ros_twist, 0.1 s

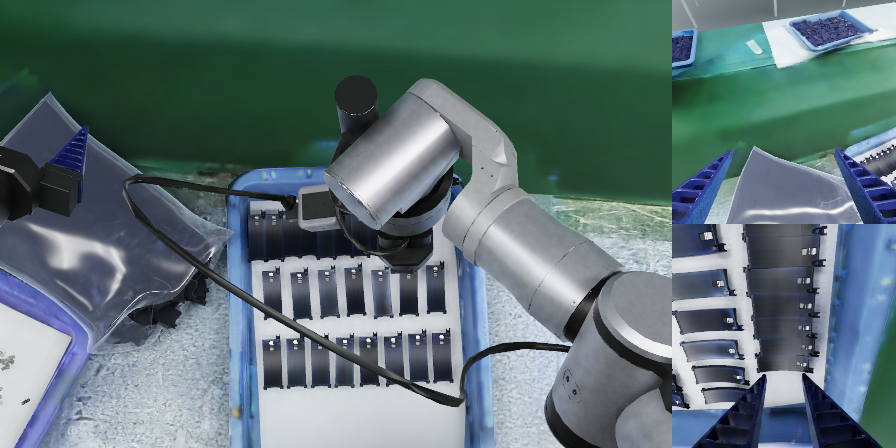R 419 -39 25, 0 -1 -100, 100 7 -1, 38. L 445 309 265, 80 -24 -55, -28 -96 1, 103. Camera 134 24 1156, 25 1 -97, 5 -100 0

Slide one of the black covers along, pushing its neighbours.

right_twist: {linear: {x: -0.062, y: -0.052, z: 0.055}, angular: {x: 0.03, y: -0.03, z: -0.02}}
right_gripper: {position: 0.037}
left_twist: {linear: {x: 0.000, y: 0.000, z: 0.000}, angular: {x: 0.00, y: 0.00, z: 0.00}}
left_gripper: {position: 0.103}
